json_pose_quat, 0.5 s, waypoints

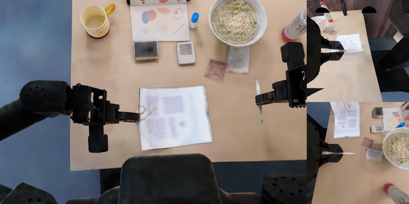R 280 -349 122, 0 18 -98, 0 -98 -18, 6. L 246 65 101, -3 -56 -83, 5 83 -56, 9. Camera 147 11 1017, 16 -1 -99, -5 -100 0
{"right": {"position": [0.280, -0.349, 0.122], "rotation": [0.089, -0.996, -0.001, 0.001], "gripper": 0.006}, "left": {"position": [0.246, 0.065, 0.101], "rotation": [0.005, -0.029, -0.956, 0.293], "gripper": 0.009}}

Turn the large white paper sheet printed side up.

{"right": {"gripper": 0.000}, "left": {"position": [0.244, 0.155, 0.037], "rotation": [0.008, -0.022, -0.962, 0.270], "gripper": 0.000}}
